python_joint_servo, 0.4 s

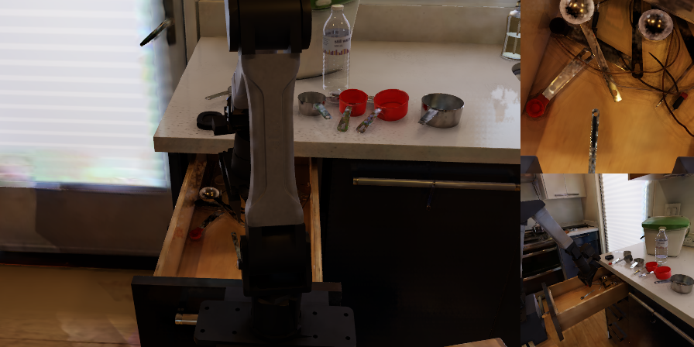R joints 10 111 50 -7 -4 -8, 337 63 -71, 37 13 -92, 32 -95 -1, 32. Camera -543 -15 553, 85 5 -52, 6 -100 0
arm.servo_j([0.168, 1.934, 0.881, -0.115, -0.069, -0.142])
arm.gripper.move(0.032)

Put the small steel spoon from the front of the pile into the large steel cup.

arm.servo_j([0.236, 2.094, 0.859, 0.145, -0.028, -0.030])
